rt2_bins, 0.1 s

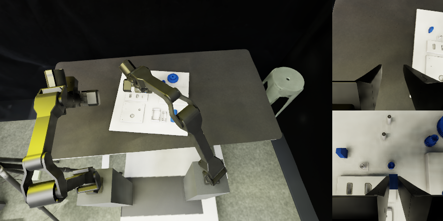R 439 18 62, 43 -7 -90, -14 -99 0, 9. L 330 277 182, 57 0 -82, 1 -100 0, 32. Camera -115 -49 865, 47 -3 -88, -8 -100 0

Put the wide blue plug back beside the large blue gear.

0 129 124 129 128 128 128 255 128 128 128 128 128 128 161
